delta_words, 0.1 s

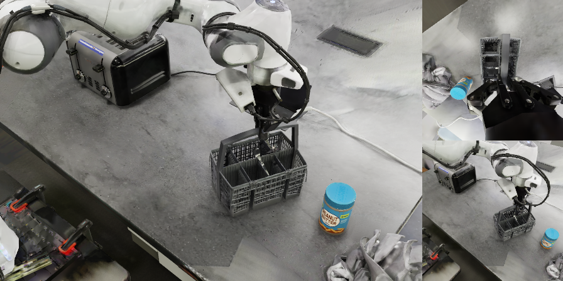R 124 769 880, 0 100 0, -37 0 93, 17. Camera 978, 0 67 74, 100 0 0

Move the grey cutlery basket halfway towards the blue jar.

R left 1 down 2 away 2 tipaway 0 close 17
